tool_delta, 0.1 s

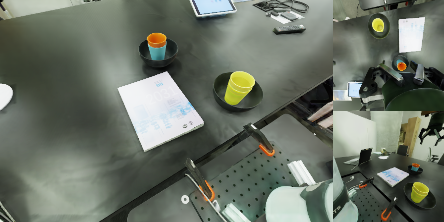R 103 152 516, 0 100 0, -94 0 -35, 89. Camera 473, 2 82 58, 100 -2 0

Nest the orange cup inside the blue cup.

R498501500
